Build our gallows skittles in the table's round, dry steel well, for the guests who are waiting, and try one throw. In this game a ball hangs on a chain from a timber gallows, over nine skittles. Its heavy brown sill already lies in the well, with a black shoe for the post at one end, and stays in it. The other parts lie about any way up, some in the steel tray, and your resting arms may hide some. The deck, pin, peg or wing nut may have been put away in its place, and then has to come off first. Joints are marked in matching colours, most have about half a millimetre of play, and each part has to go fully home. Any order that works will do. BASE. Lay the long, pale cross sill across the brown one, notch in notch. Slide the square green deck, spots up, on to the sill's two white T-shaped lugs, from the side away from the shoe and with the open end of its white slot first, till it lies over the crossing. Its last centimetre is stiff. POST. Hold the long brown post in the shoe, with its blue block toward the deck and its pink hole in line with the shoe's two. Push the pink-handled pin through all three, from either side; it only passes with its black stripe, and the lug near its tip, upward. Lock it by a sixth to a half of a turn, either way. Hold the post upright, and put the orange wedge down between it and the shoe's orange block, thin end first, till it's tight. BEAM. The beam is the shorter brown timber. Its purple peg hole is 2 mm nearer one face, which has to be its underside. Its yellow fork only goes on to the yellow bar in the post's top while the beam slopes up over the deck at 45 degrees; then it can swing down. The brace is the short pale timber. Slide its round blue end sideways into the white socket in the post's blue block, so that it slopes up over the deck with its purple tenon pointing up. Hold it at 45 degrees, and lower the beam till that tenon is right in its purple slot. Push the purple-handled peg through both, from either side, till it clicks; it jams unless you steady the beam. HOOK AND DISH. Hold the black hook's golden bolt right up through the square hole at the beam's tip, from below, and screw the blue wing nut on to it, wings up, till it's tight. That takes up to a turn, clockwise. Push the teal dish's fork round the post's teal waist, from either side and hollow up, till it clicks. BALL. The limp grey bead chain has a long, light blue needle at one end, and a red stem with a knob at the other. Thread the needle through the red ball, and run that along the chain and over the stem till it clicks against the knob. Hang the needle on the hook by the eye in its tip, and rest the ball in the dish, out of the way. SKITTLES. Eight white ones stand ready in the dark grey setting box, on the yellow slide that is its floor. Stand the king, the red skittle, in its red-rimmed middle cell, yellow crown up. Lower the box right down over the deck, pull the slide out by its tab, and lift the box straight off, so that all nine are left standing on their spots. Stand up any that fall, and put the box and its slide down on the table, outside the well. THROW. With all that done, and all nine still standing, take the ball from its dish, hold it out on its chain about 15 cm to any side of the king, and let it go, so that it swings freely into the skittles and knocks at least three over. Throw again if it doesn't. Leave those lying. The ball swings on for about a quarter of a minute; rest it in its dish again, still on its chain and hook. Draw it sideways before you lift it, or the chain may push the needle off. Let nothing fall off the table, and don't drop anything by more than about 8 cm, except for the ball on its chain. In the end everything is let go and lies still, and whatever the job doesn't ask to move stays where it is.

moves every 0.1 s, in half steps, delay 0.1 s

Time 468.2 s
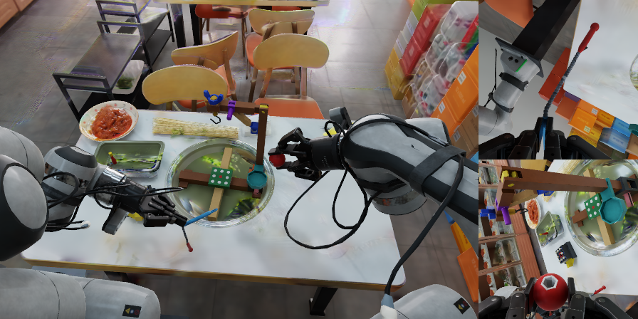C551 R517649367424554535545583468040e598585235 L463684343588540474505546588008e421572280

R432508519513488515490 L458484493478492498492
R429514533513490515490 L456486493474492498492
R416516542513488515490 L452486492470492498492
R430514543511490511490 L458492493476494500492
R428512552509492509490 L456492495474494500492
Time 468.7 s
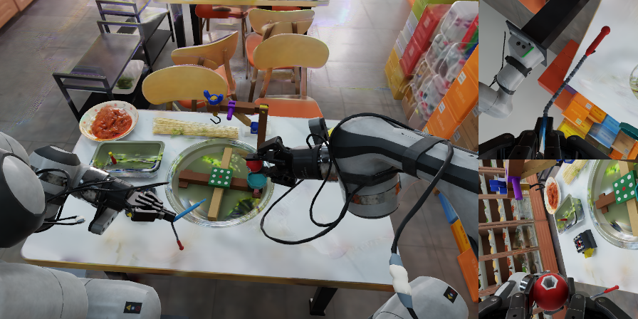C551 R503653366415543531537590476040e602582246 L456680344591534477499559581008e421572282

R421510560511494509490 L456490495472494498492
R411510563513494511490 L450486494468494497492
R427510558511494507490 L458490493474496498492
R423514558511494507490 L456492493474496498492
R419512560511494509490 L456492493472496498492
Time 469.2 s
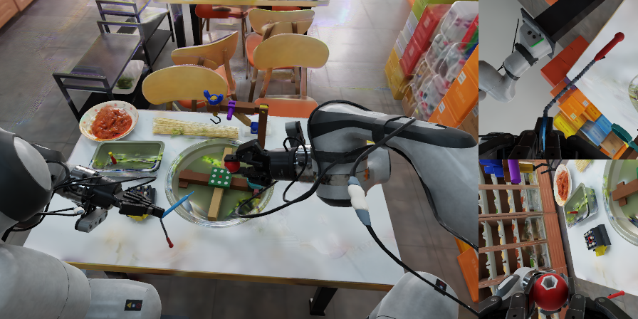C551 R490656369412537529533592480040e596576261 L449677346594528478496571571008e420572288

R407512561513494511490 L452488494468496497492
R423510558511494509490 L458492493474498498492
R421516560511496507490 L458492495472498498492
R415518562513496509490 L456492495470498498492
R405520561515496511490 L452490496466498497492
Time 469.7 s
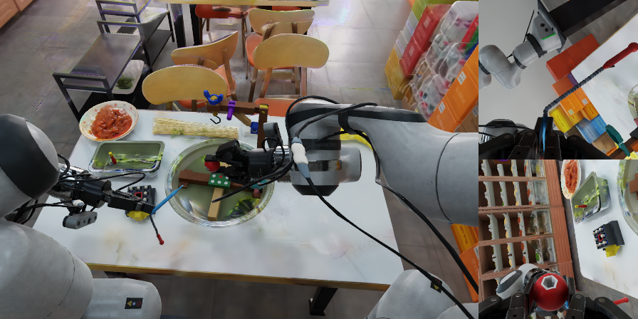C551 R476660373408530525527595485040e582572273 L442674347595520478495583556008e419573296

R421518556513496509490 L460494495474500498492
R419524556513498507490 L458494495472500498492
R415524556513498507490 L458494495470500498492
R412522553513498509490 L458492497468500497492
R420520550513498507490 L460494497472500498492
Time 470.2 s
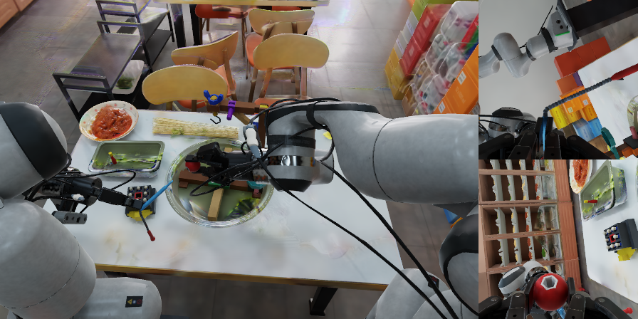C551 R464664375406526523523596488040e571572281 L437672349596515477496591542008e418575304

R442516548512500505490 L458492501466502497492
R462508543510502503490 L458492505462502495492
R477498538510502503490 L461492505464502495492
R483492533510502505490 L475496508476502498492
R486490531510502505490 L491498511486502499492
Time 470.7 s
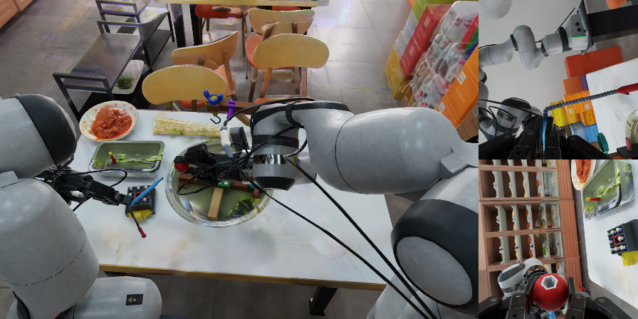C551 R458667378406525522523597489040e563573286 L431671351597508475498597524008e416578312

R486490529510502505490 L503496512494500500492
R490496527508502503490 L511492513
R492502521 L517490513
R497504514 L519490514
R500504506 L519492512
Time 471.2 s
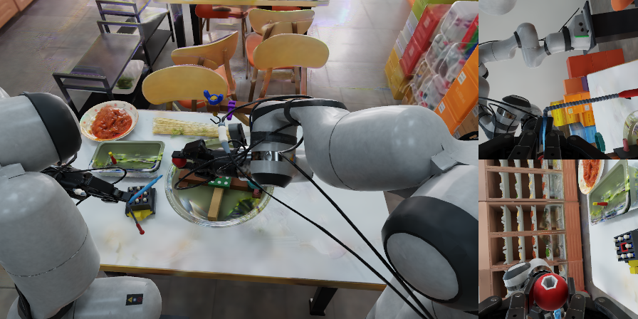C551 R456666381406523524521597493040e562573287 L431671353597507475499598522008e416580316

L513492507
R500496496 L510494503
R502494496 L508494501
R502494496 L506494500
R502496496 L506494500
R502496496 L506496498
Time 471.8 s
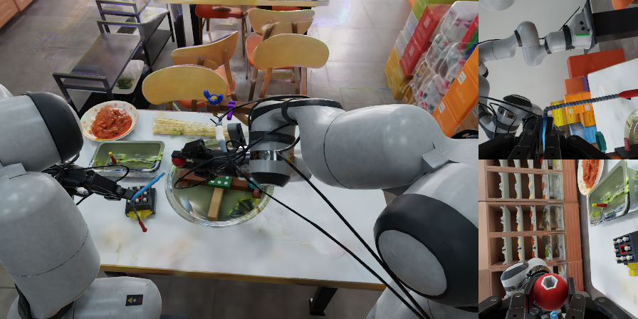C551 R456666382406523524522597493040e560573288 L432670355597507475499598521008e417580316

R502496496 L506496498
R502496496 L504496498
R502496496 L504496498
R502496496 L502496498
R502496496 L502496498
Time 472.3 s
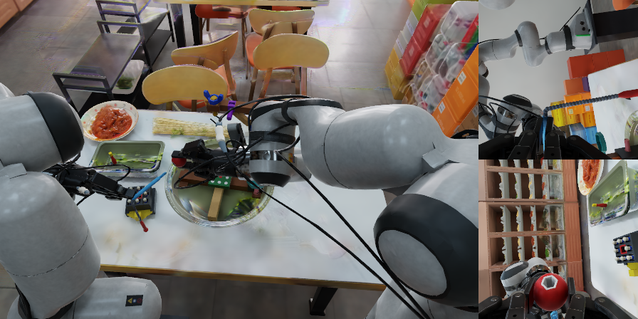C551 R456666382406523524522597493040e560573288 L433670355596507474499598521008e417580316

R502496496 L502496496
R502496496 L502496496
R502498496 L502498496
R502500496
R502504496
R504504496
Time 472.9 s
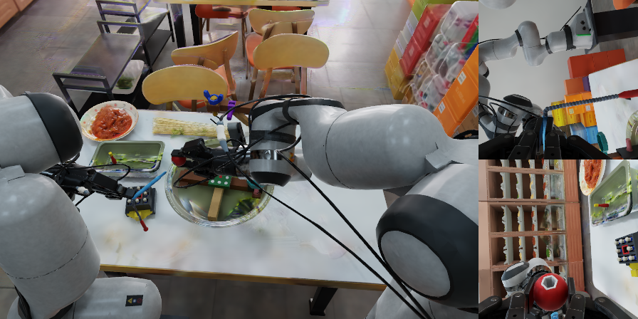C551 R456665382405522524521598493040e561573288 L433669354597507475499598521008e417579315

R502504496 L498504500
L498504502
L498504502
L498504502
hold
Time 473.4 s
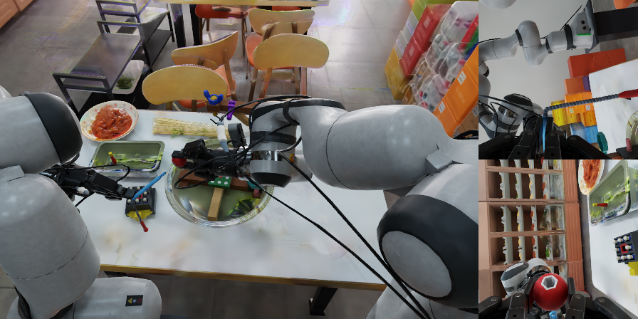C551 R456666381406522524521597493040e561573287 L433669354597507475499598521008e417579315

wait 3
L502500506496500498492
L501498512494500496492
L503498514494500496492
L505498516494500496492
L509498517494502496492
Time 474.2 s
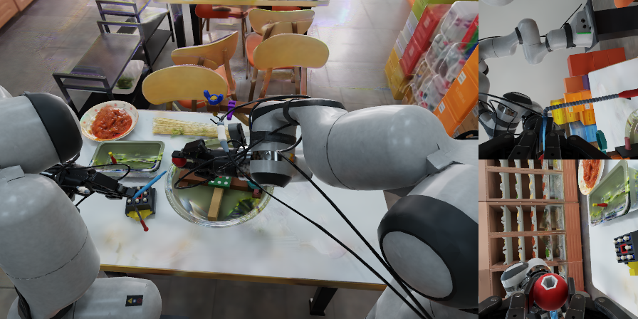C551 R456666381406523524521597493040e561573287 L433669355597506476498598520008e417579315

L511498519496502496492
L509500515
L505500512
L501502510
L499502508
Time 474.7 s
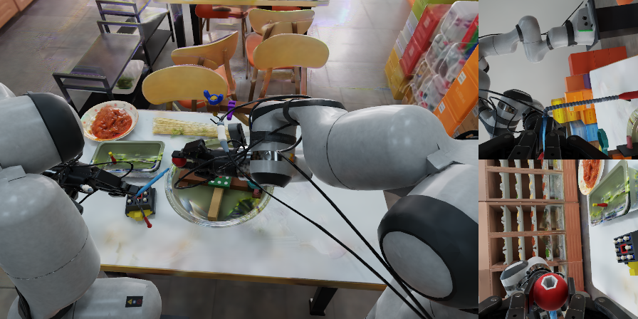C551 R456666381406523524521597493040e561573287 L435669357597506476499598520008e417579315

L499502508
L499502508
L497502508
L496502506
L494502504
L494502502
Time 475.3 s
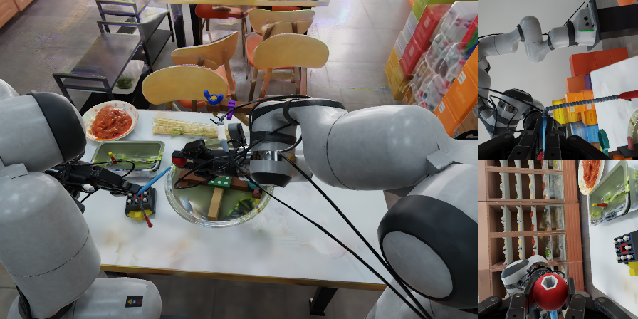C551 R456666381406523524521597493040e561573287 L435669358597505475500598518008e417580317

L496500500
hold
hold
hold
hold
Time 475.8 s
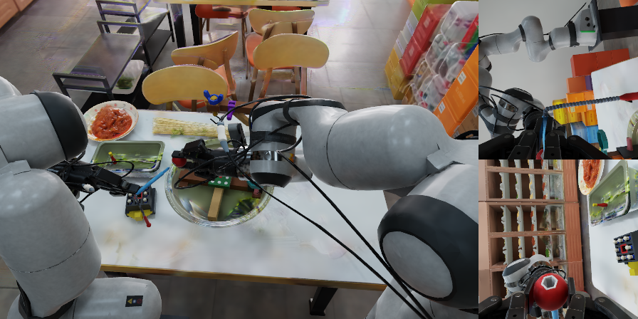C551 R456666381406523524521597493040e561573287 L434669358597504475500598518008e417581318

hold
L502498498
L508496501
L512496503
L512496503
L510496501
L506498498
L504498498
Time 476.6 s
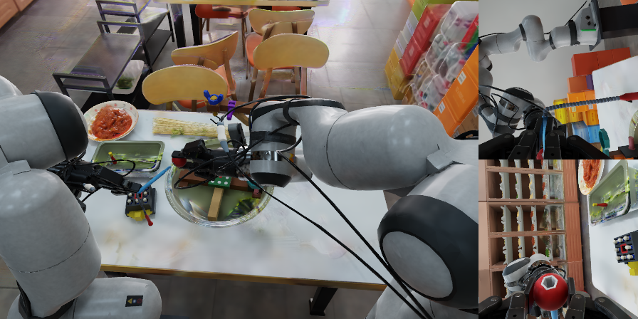C551 R456666381406523524521597493040e561573287 L436669359597503475501598518008e417581318

L504498498
L504498498
L504498498
L504498498
L504500498
L504500498
L504502496
L504504496
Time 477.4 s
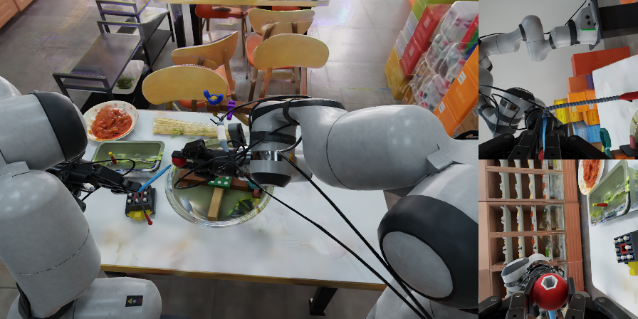C551 R456666381406523524521597493040e561573287 L436668359597504475501598519008e417580317

L502504498
hold
hold
hold
hold
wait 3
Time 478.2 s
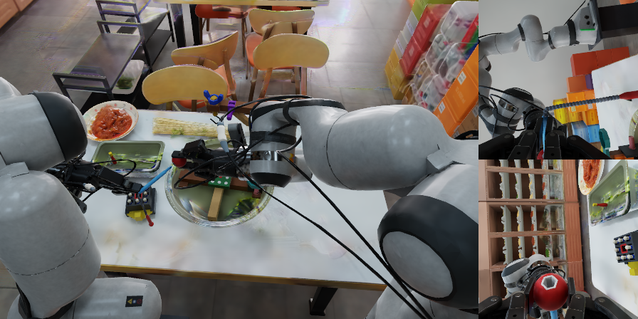C551 R456666381406523524521597493040e561573287 L436669359597504475501598519008e418580317

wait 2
L504498504
L506498506
L506498506
L504500506
L502500506
L502500506
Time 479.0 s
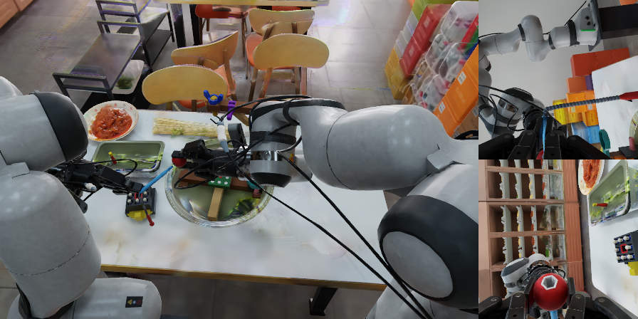C551 R456666381406523524521597493040e561573287 L437669359597504475500598519008e418580317

L500500506
L500500506
L500500504
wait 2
L502500504
L504500506
L506500506
L508500507
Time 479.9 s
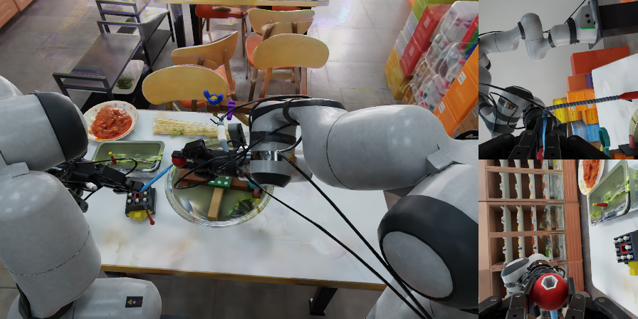C551 R456666381406523524521597493040e561573287 L437669360597504476500598519008e418580317

L508500507
L509500509
L507498509
L507498509
L509498509
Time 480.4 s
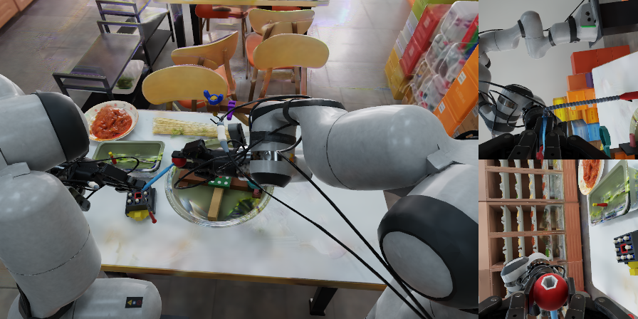C551 R456666381406523524521597493040e561573287 L438668361597504476501598519008e418580317

L513498513
L511498511
L513498513
L513498513
L509498511
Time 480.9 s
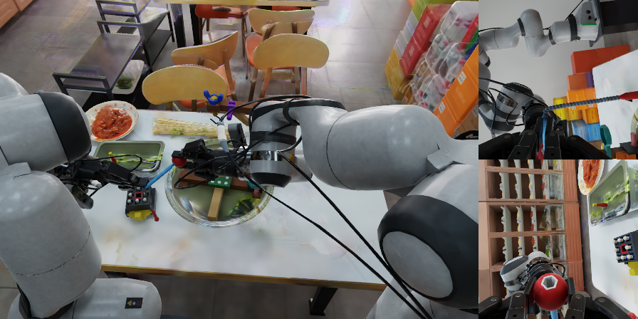C551 R456666381406523524521597493040e561573287 L440668363597504476501598518008e419580317

L511498513
L511498513
L509498511
L511498513
L513498513
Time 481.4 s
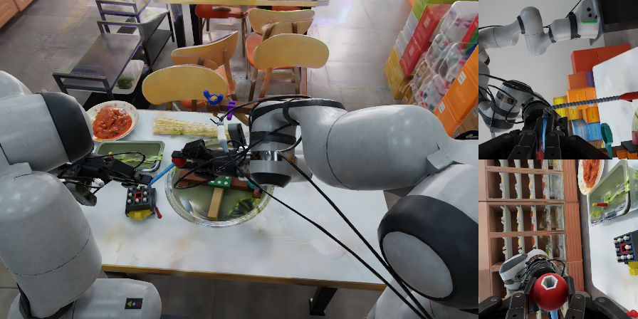C551 R456666381406523524521597493040e561573287 L442668364597504476501598518008e419580318

L511498513
L511498513
L511498513
L509498511
L511498513
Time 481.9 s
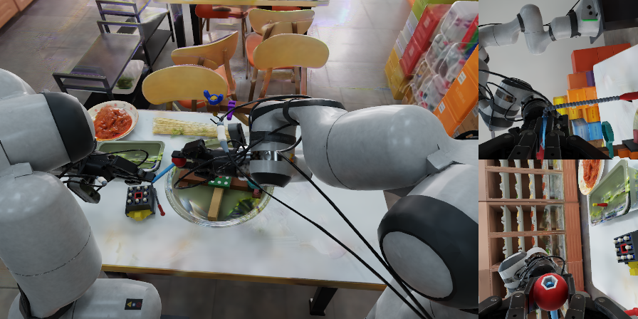C551 R456666381406523524521597493040e561573287 L444667366597504476501598518008e420580318

L513498513
L511498511
L511498513
L511498513
L509500511
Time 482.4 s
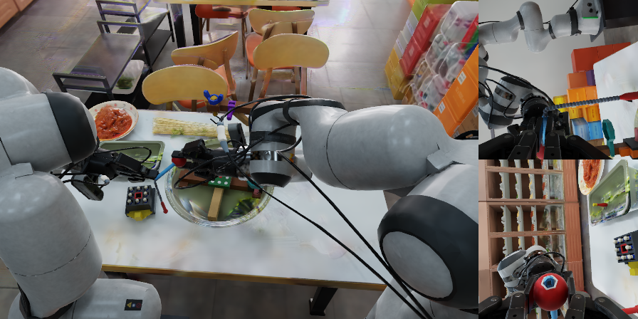C551 R456666381406523524521597493040e561573287 L446667368597504476501598518008e421580318

L511498513
L513498513
L511498513
L513498513
L515498515
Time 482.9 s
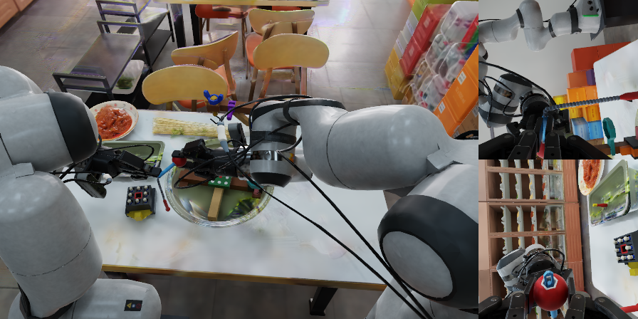C551 R456666381406523524521597493040e561573287 L448667370597504476500598518008e421580318

L513498513
L515498515
L515498515
L511498511
L513498513
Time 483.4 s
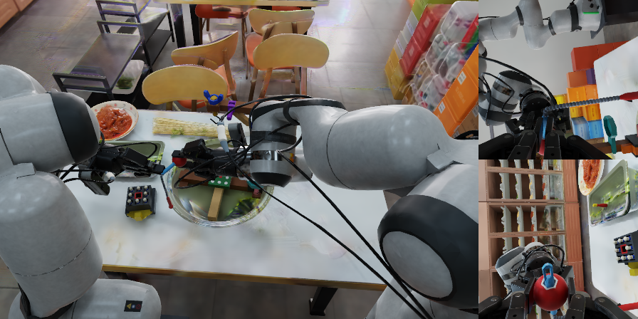C551 R456666381406523524521597493040e561573287 L450666372597504476500598518008e422580318

L513498513
L511500511
L513500513
L513498513
L511500511
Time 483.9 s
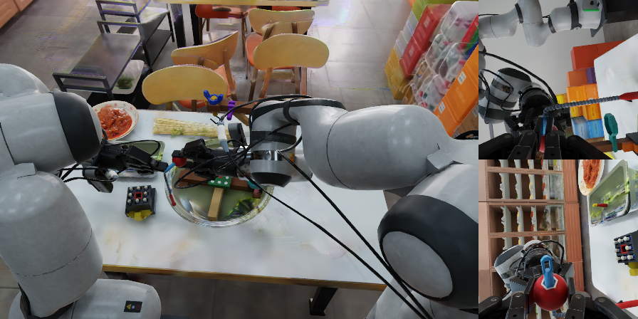C551 R456666381406523524521597493040e561573287 L452666374597504476500598518008e422580319

L509500509
L506500504
L504502502
hold
hold
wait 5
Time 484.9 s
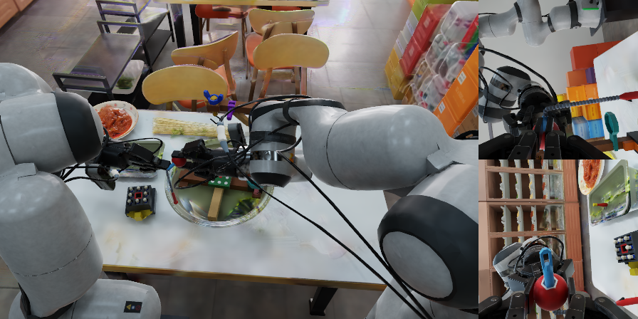C551 R456666381406523524521597493040e561573287 L453666375597505476500598519008e423580319

hold
L500502500498502498514
L500502500498502498514
L498502500498502498514
L496502500498500498505
L492502503
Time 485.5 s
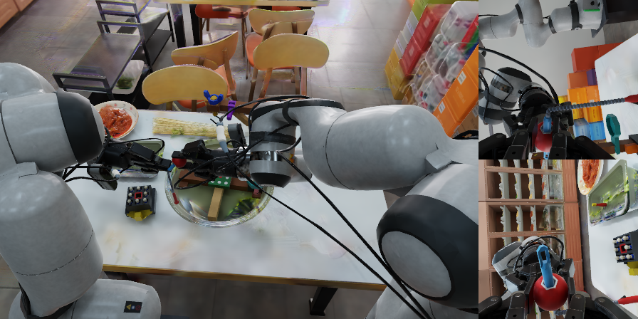C551 R456666381406523524522597492040e561573287 L454666375597504474501598518022e423581319

R502496502 L490500503
R502496502 L492498503
R502496502 L494498502
R502496502
R502496502
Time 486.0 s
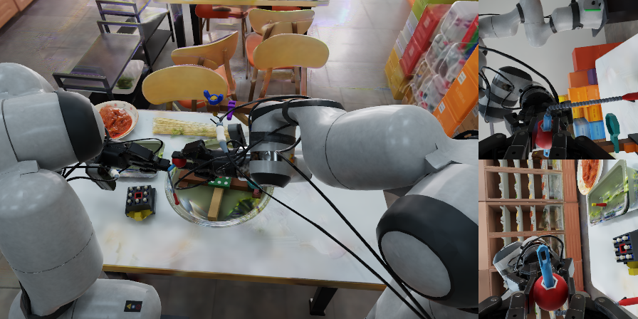C551 R456666381406523524522597492040e561573287 L453666375597503475501598518022e422581320

R500496502
R500496500 L484500503
R500496500 L467498507
L451500512
L443502514
L457494511514502495500
L475484508529502488500
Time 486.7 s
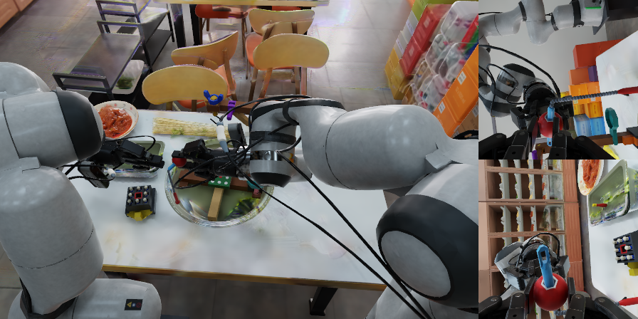C551 R456666381406523524521597493040e561573288 L445664378597502477503598520022e421582322

L492476505541504483500
L502472506548502480500
L505472510550500478500
L505474512552500476500
L505476512552500476500
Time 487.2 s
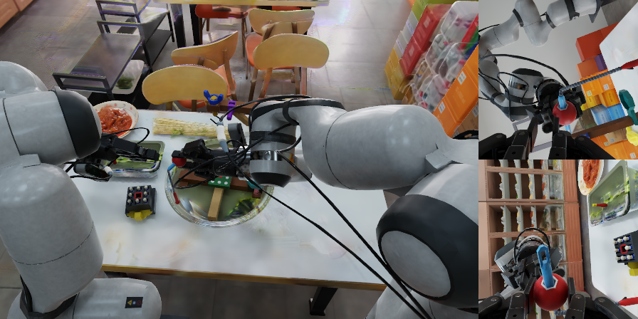C551 R456666381406523524521597493040e561573288 L445658379597497477514589544022e419583324

L505478512552500476500
L505482512552498476500
L505484514552498476500
L505486514552498476500
L505486514550500476500
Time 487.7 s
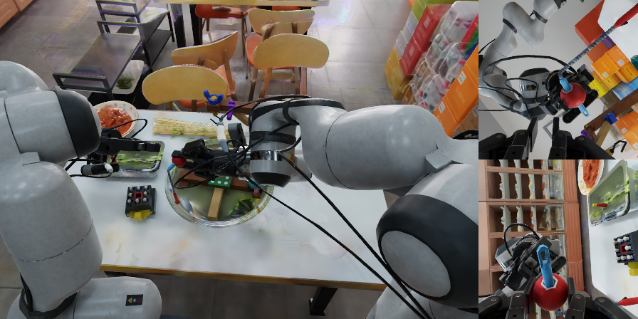C551 R456666381406523524521597493040e561573288 L446654382596489476525568569022e418585325

L505490514550500476500
L505492514552500476500
L505494514552498476500
L505496514552498474500
L505496514552498474500
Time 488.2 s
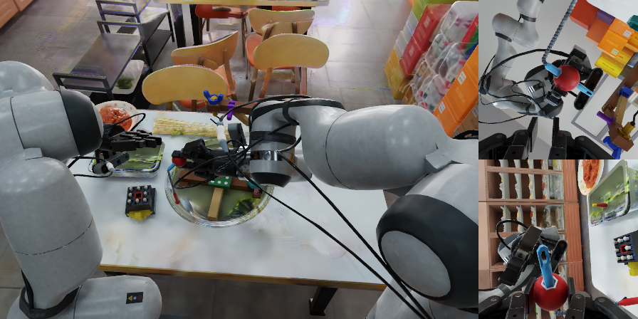C551 R456666381406523524521597493040e561573288 L447651384595483473532539586022e417587329

L505498514552498474500
L505500514550500476500
L507502515550500476500
L507504513552500476500
L507504513552498474500
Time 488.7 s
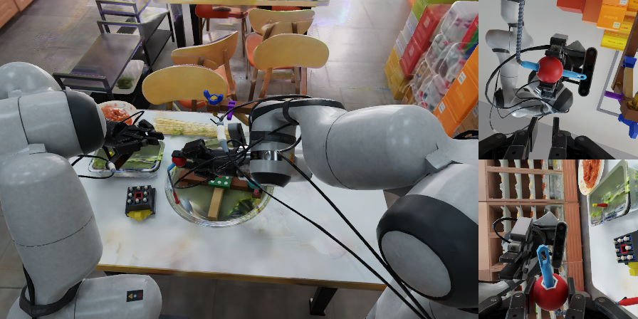C551 R456666381406522524521597493040e561573287 L448651386592478467535506594022e416591333

L507506513552498474500
L505506512552498474500
L507508511552498474500
L507510511552500474500
L507512509552500476500
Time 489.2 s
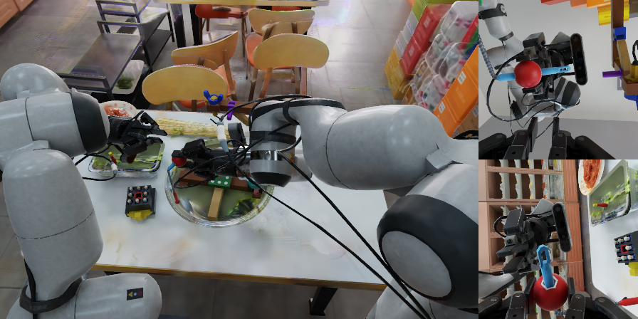C551 R456666381406522524521597493040e561573287 L449651388589474462531471591022e415595337

L508514507552500476500
L506516504552502476500
L506518500552502476500
L506522498552502478500
L506524496554502478500
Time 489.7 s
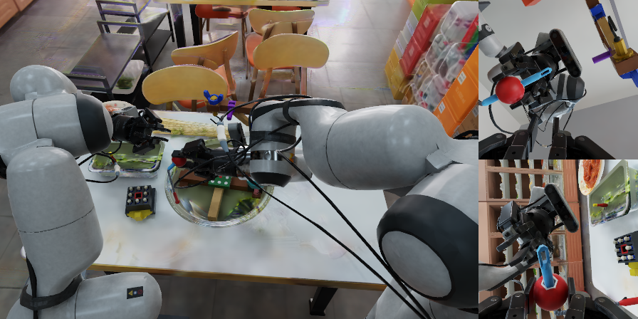C551 R456666381406522524521597493040e561573287 L451653391586473456521441578022e415599341

L506524496554502478500
L506524496554504478500
L508526497554502478500
L510528497554502478500
L510530497554502480500
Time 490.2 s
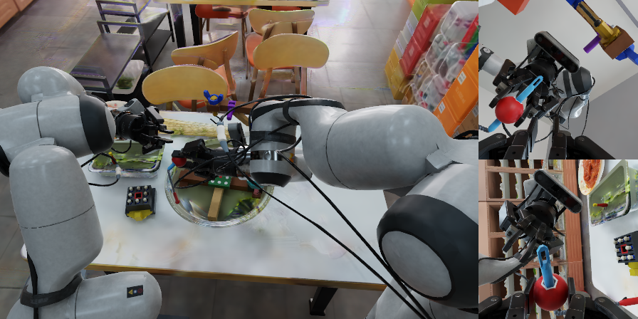C551 R456666381406522524521597493040e561573287 L453655391582475449509417556022e414602344

L512532497554502480500
L514534497556500480500
L514534495556500480500
L514532495554500482500
L513530493547502484500
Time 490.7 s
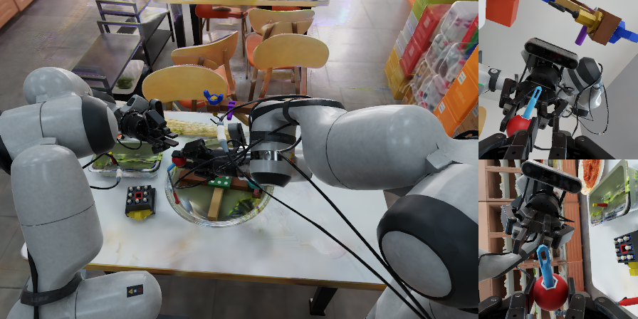C551 R456666381406523524521597493040e561573287 L456659391580479443495404528022e415604345

L510528495541502485500
L511528493539502487500
L511528493539500487500
L511528493539500487500
L507524492529502492500
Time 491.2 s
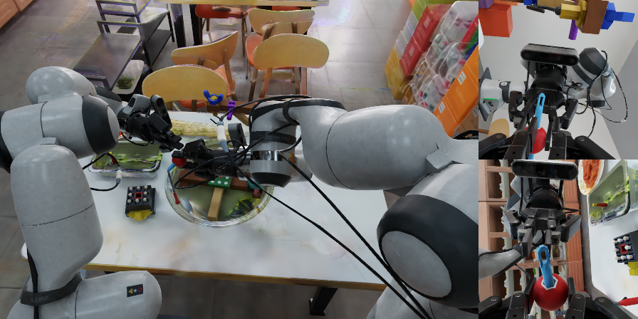C551 R456666381406523524521597493040e561573287 L459662391579484441484401506022e415604345

L503518492520502498500
L500514494514502501500
L498514494512502503500
L498514494510504503500
L499512492510504503500
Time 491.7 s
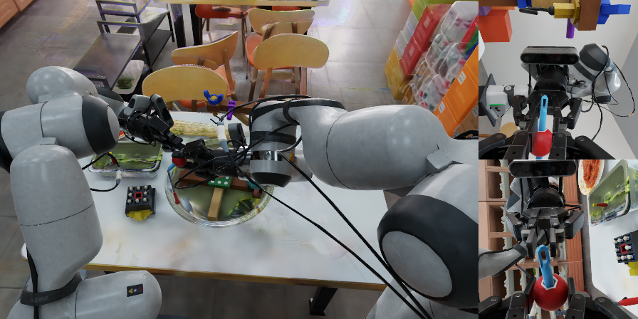C551 R456666381406523524521597493040e561573287 L459663390578485440482402501022e415604345

L500508494508502503500
L500504496
hold
hold
L500496498
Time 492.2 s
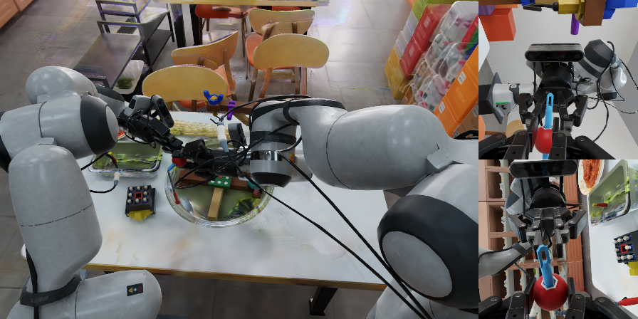C551 R456666381406523524521597493040e561573287 L459665390578488438483401498022e415604345

L502496498
L502496498
hold
hold
hold
hold
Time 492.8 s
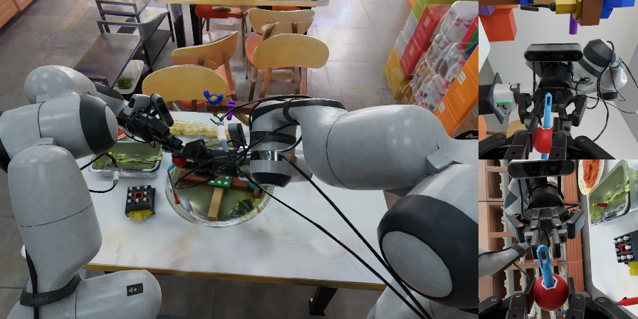C551 R456666381406523524521597493040e561573287 L459664390578489438483401497022e415603345

hold
hold
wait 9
L504500498502496498500
L508498495504492498500
L513498491504492498500
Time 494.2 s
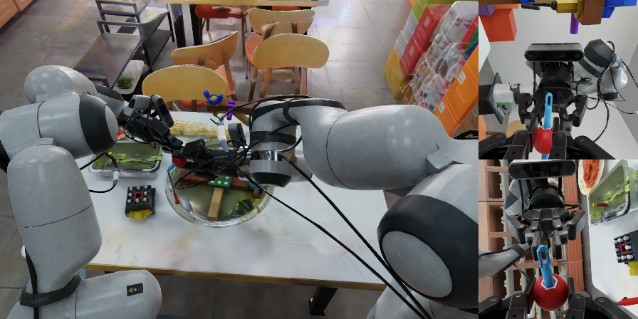C551 R456666381406523524521597493040e561573287 L459665390578489439484401497022e415603344

L517494489504492496500
L515492491504494496500
L517492493502496496500
L517492493502496496500
L514494497
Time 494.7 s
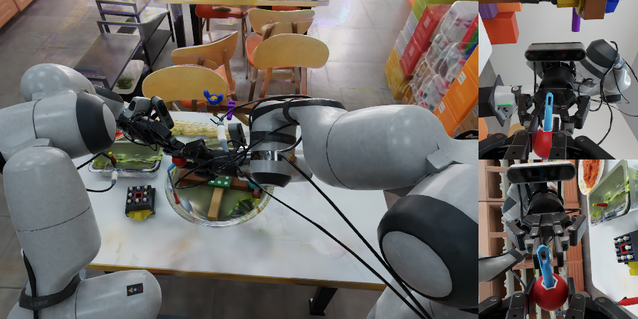C551 R456666381406523524521597493040e561573287 L461664387580490440484401496022e416600342

L512496501502496496500
L510496503502496496500
L508496505502498496500
L508496507502498494500
L508496507502498494500
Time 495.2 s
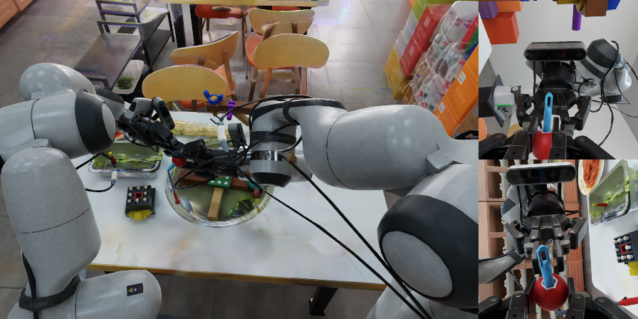C551 R456666381406523524521597493040e561573287 L462664386580490441484401496022e416599341

L506496506
L504498504
hold
hold
hold
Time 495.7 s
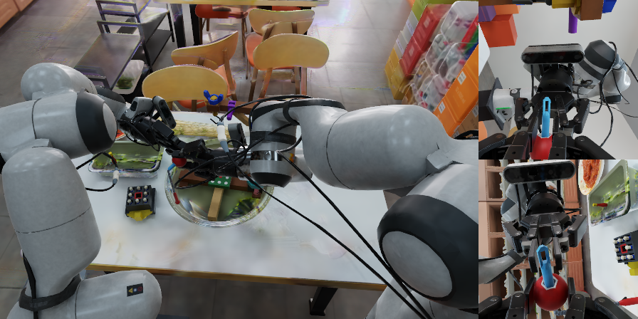C551 R456666381406523524521597493040e561573287 L463663387580489441483402495022e416599341

L502502498
L506502494
L511500493
L513500491
L515498489
L515498489
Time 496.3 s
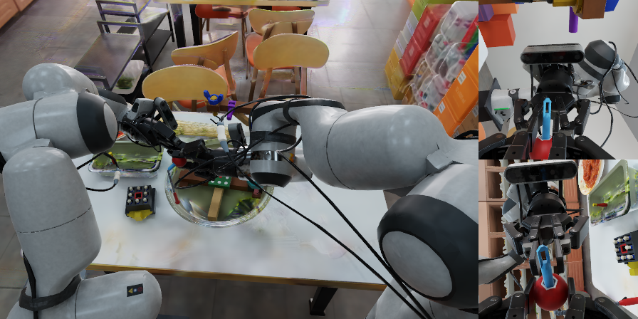C551 R456666381406523524521597493040e561573287 L464664386580488441481402496022e417599341

L511498491
L509496493
L504496496
L504496496
L502496498
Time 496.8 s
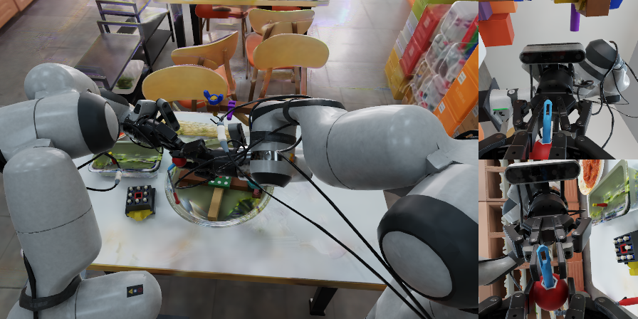C551 R456666381406523524521597493040e561573287 L465664385580487441481402496022e417598341

L502498498
L502498498
hold
hold
L500500498500500502477
